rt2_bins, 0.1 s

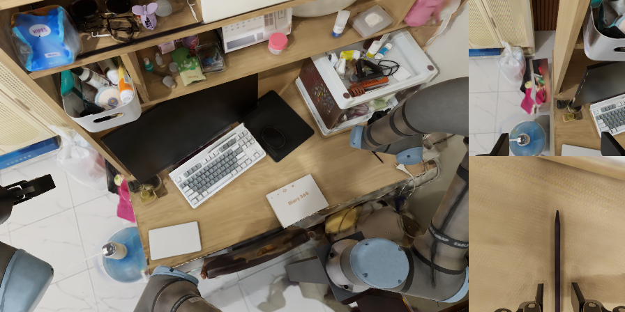R 353 -673 26, 0 0 -100, 26 -97 0, 30. L 375 366 620, 48 -1 -88, 1 -100 1, 87. Camera 86 38 1202, 34 -12 -93, -34 -94 0

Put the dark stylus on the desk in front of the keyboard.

0 128 128 127 128 128 128 166 128 128 128 128 128 128 1
